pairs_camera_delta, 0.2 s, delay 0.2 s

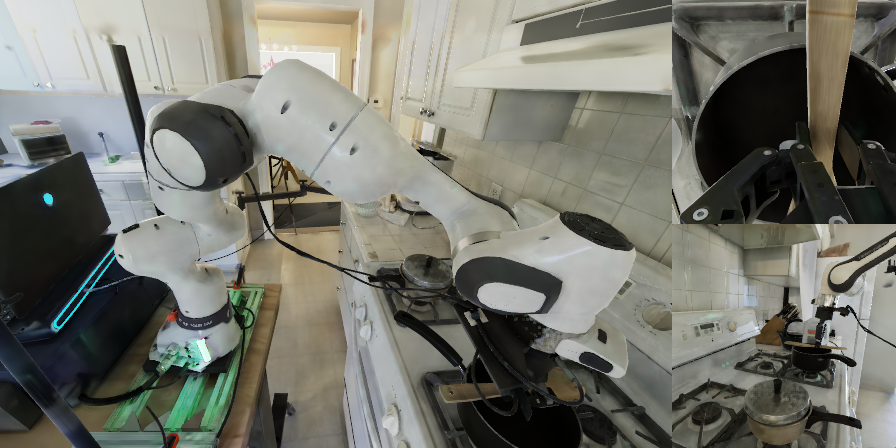R 305 291 490, 6 83 55, -11 -54 83, 26. Camera 614, 3 -88 -47

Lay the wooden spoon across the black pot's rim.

position x=+9 y=+12 z=-3 rotation rx=-1.4 ry=+0.0 rz=-1.0 grip=-26
